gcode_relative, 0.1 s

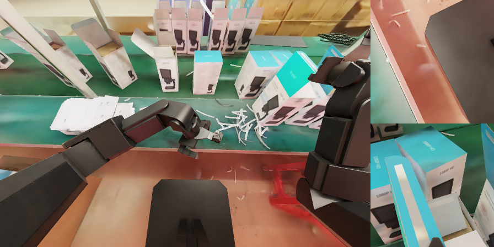R 575 -415 356, 86 -30 -41, -32 -95 0, 0. L 374 -29 164, -21 -42 -88, -90 44 0, 99. Base. Camera 218 25 600, 50 2 -86, 1 -100 -1

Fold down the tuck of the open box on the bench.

T1 G91 G1 X0.2 Y-0.9 Z-3.7 A0.1 B0.3 C-0.1 S0.0
